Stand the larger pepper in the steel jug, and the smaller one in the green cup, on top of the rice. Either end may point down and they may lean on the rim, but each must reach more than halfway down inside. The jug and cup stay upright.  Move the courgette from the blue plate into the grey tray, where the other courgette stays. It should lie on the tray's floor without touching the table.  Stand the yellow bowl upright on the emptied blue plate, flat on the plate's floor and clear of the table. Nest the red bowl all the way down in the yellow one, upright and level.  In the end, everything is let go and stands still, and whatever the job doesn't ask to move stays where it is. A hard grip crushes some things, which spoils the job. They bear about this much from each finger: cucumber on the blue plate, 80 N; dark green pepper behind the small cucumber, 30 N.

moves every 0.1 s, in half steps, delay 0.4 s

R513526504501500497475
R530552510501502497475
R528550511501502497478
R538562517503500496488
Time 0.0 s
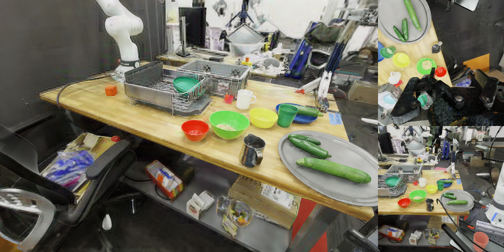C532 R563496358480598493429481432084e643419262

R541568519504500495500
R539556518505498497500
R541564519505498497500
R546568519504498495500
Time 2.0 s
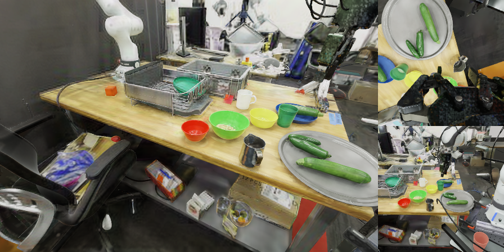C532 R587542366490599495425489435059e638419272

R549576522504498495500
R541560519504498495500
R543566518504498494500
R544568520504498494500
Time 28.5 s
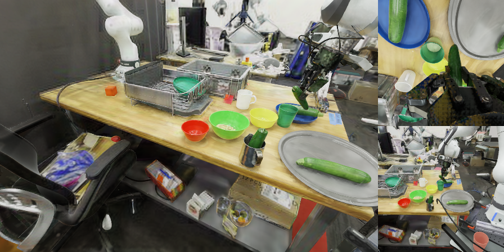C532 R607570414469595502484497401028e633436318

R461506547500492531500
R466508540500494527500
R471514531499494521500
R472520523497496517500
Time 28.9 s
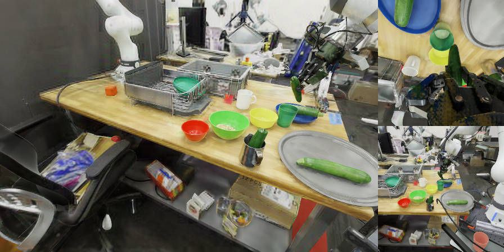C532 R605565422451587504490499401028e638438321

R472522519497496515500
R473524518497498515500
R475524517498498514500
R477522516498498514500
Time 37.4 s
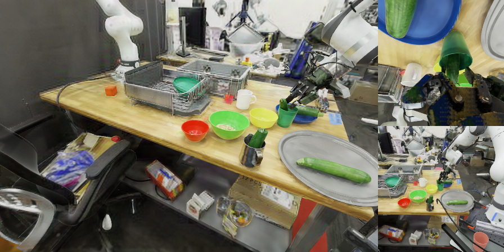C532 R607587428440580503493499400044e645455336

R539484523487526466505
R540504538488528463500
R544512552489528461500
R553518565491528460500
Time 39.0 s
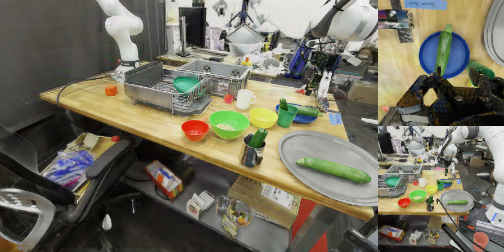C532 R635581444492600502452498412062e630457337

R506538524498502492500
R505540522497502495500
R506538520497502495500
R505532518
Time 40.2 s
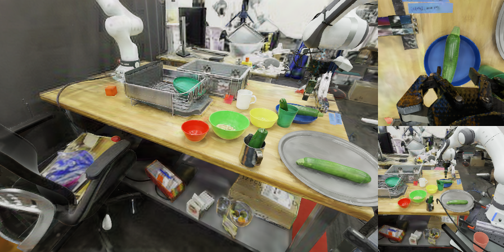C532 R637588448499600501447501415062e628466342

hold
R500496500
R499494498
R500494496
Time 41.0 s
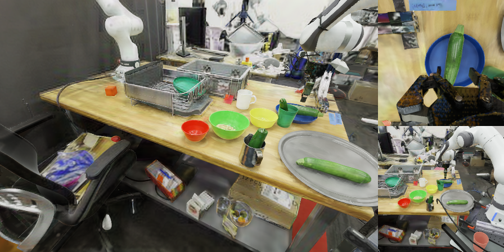C532 R637591450500600500448500415062e627469343

R500496496
R500496496
R499516494500506500500
R499536494500514500500
R499562494500514500500
R496584497501512502500
R496586505503508501500
R493582513505504502500
R492568520508502503500
R490556525508502503500
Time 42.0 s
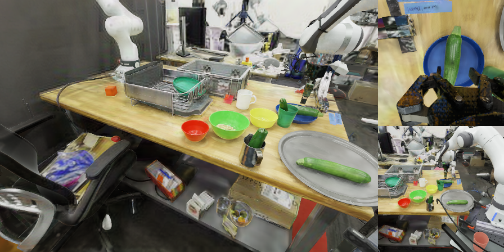C532 R638594448501600498444499417062e627470344

R489538528509502504500
R489526528509502504500
R491518527507502505500
R490514525507502505500
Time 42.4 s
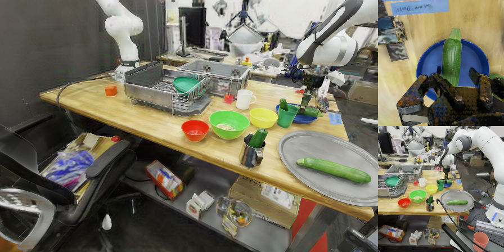C532 R638605445502600497442498418062e627475345

R491516522507502505500
R490516521507502505500
R494516519506502504460
R497514513504500503460
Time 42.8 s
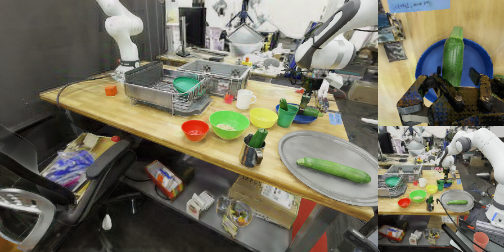C532 R638606446502600497442499418062e627477346

R499508507503500501460
R498502505500498500460
R498500501500498500460
R500500500500498500460
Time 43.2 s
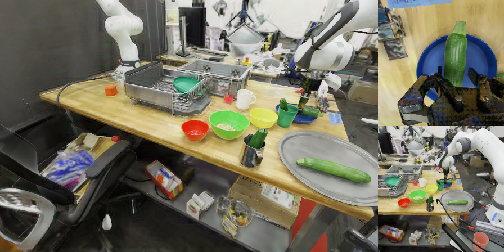C532 R637607448500600499441500419053e627478346

R499500498500498500460
hold
hold
hold
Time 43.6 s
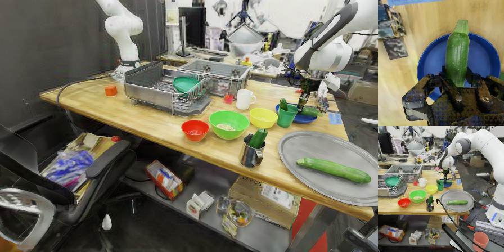C532 R637608449500600500441500419042e627479347

hold
R499480498
R499460498
R501434497
R500410496
R501402493
R503406483
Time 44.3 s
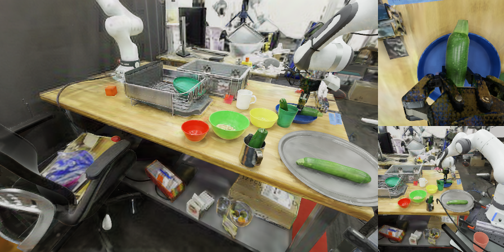C532 R637608449500600500442500419042e627479347

R506430472493500499490
R510452466492500497490
R511470465491500496490
R511478465491500496490
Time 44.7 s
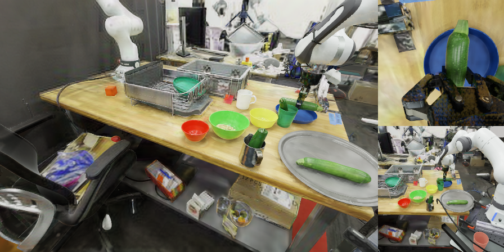C532 R636600453499600503442502419042e628476346

R510478468493500495490
R511476469493500495490
R510476475494500496490
R504478482
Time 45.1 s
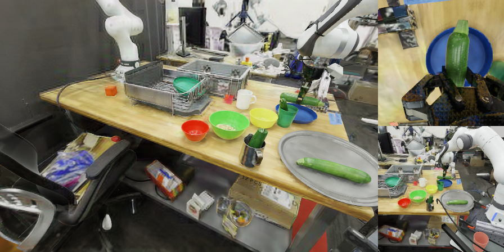C532 R636596453498600503441501419042e628473345

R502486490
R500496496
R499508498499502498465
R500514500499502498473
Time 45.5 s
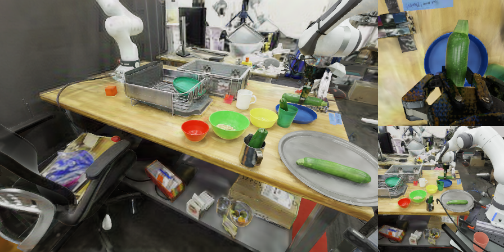C532 R637593449499600500442500418042e628470344

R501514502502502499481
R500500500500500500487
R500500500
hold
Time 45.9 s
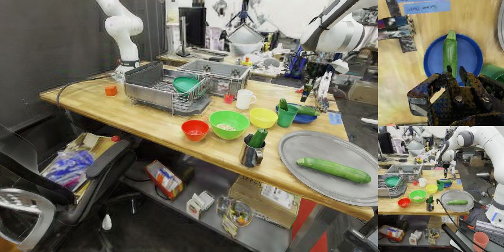C532 R637591448499600500442499418017e627468343

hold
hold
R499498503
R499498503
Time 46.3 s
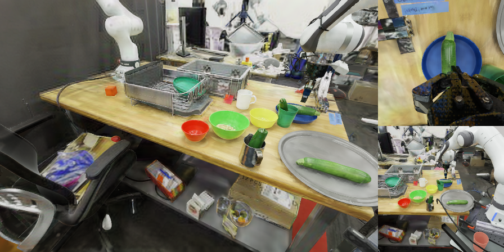C532 R637592447500600499442499419000e627468343

R497498508502498499540
R495500512502496499540
R493502517502494499540
R493502522503492501540
R489508528503490501540
R490516532503488501532
R490544530503490501524
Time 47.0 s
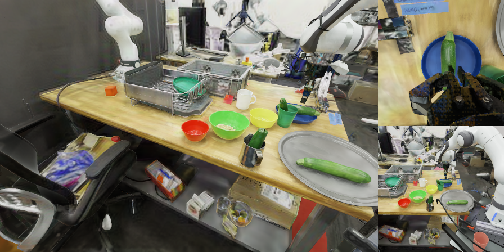C532 R637592447500600499443499418017e627468343

R491574527501490502515
R494586523501492502507
R496590527504494503500
R497578529505494504500
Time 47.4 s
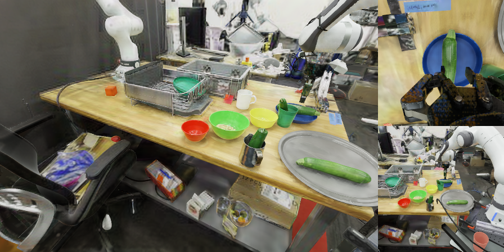C532 R636592448501600499445500417051e627469343

R498564530505496504500
R498542530505496506500
R497524529505496506500
R496514527505496506500
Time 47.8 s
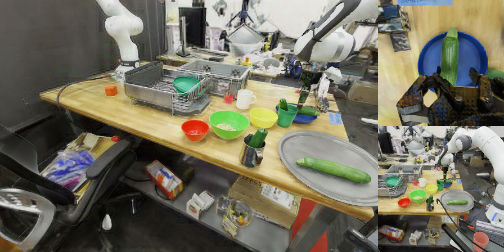C532 R635601448502600498446499416062e626475345

R495510525505496506500
R496512522505496506500
R496512522505496506500
R498514519503498505460
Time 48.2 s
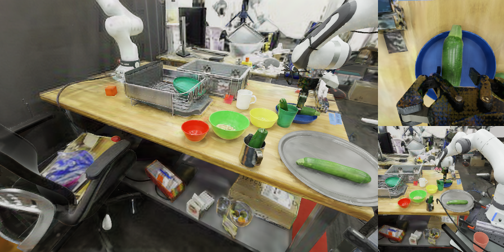C532 R636606449503600498446500416062e626479347

R498512514502500504460
R497508508501500502460
R496504505501500502460
R496502500500500500460
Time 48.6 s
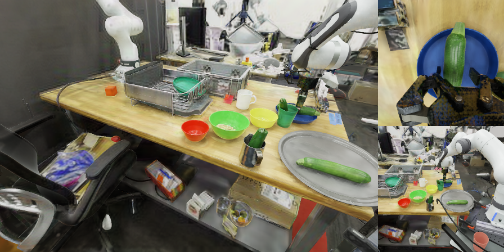C532 R635606450501600500447500415061e627480347

R495502498500500500460
R496502497500500500460
R496500497
R496500497
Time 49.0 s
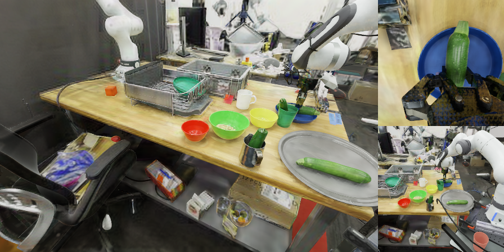C532 R635608452500600500448501415042e628482347

R496500497
R498500496
R498480496
R498460496
R498436496
R502410495
R505402493
R510404484
R514426475495502498490
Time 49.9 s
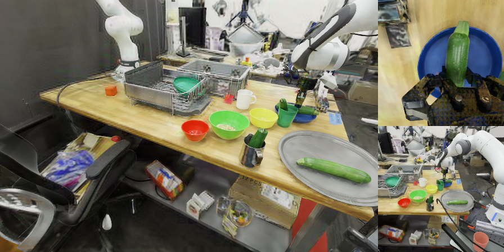C532 R635607452500600501448501415042e628481347

R516448469492502497490
R517464467492502497490
R516474469494502496490
R517474471494502496490
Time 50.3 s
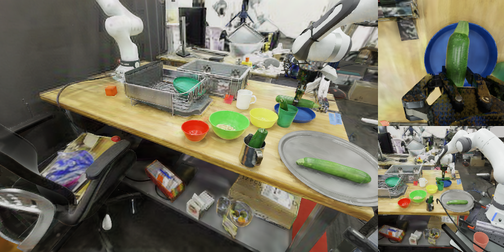C532 R633597456499600504448502415042e628477346

R516472474494500496490
R513472478494500496490
R510476484
R505486488
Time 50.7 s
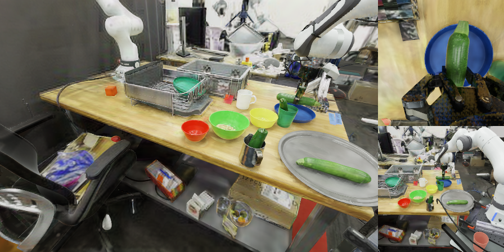C532 R633596455498600503448502415042e628475345

R502496495
R501506497
R501508502
R500508504
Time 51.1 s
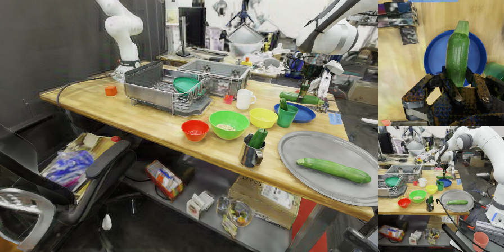C532 R635593452499600500448500415042e628472344

R500504509
R500504509
R500504509
R500504509
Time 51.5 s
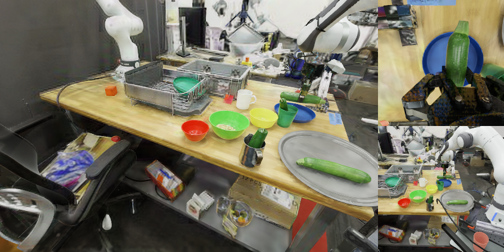C532 R635592450500600499448499414042e628471344

R500504509
R500504509
R500478509502496499490
R501450506502492499490
R498410492503482501490
R494374471501474502490
R486360429497466504490
R480360387495462503490
R480400391495472503490
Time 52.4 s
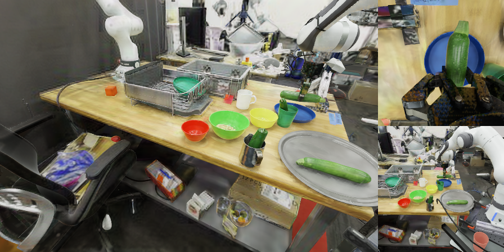C532 R635590452501600501449501414042e628469343

R478436379495476503490
R478464374496476505490
R480478369497476504490
R484484394499480503490
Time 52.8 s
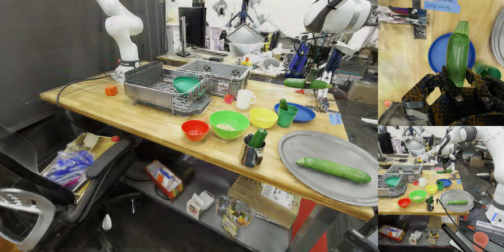C532 R634571448502600502462503407042e628457336

R482484395502480504490
R480484391502480504490
R478486383504478503490
R480486400505480504490
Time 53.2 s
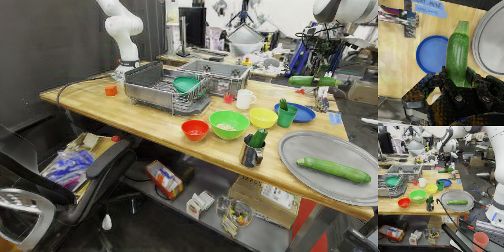C532 R632567434501600499470499405042e628446328

R479486396505480504490
R477486393505480504490
R475488385505478504490
R477486402505482504490
